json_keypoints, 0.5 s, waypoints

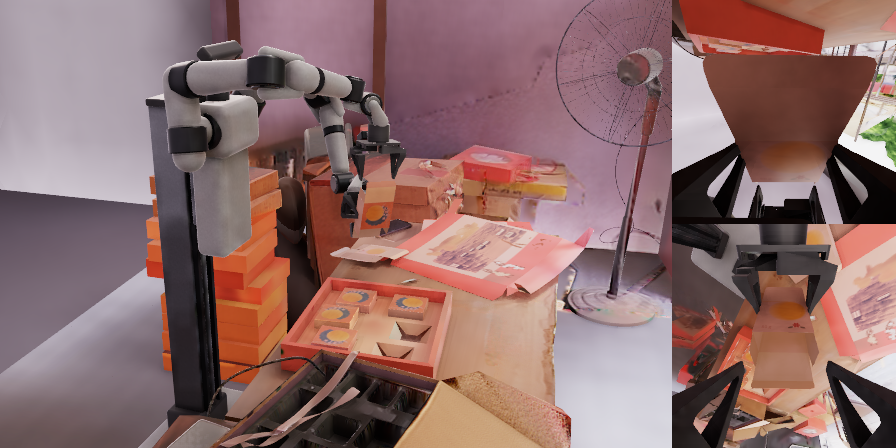R 390 100 293, 2 -9 -100, 79 61 -4, 89. L 372 113 179, 61 -79 -8, 79 61 -4, 80. Camera 906 -1661 824, -32 88 -34, 94 34 0
{"right": {"points": [388.4, 111.2, 412.0, 347.6, 66.5, 295.0, 433.2, 133.2, 290.2]}, "left": {"points": [298.9, 207.3, 188.6, 411.4, 143.3, 177.0, 332.6, 82.0, 181.1]}}

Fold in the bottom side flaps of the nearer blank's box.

{"right": {"points": [387.0, 110.6, 405.2, 345.8, 65.1, 288.4, 432.3, 132.8, 283.2]}, "left": {"points": [298.2, 207.6, 189.8, 409.8, 143.3, 177.9, 333.7, 83.4, 182.2]}}
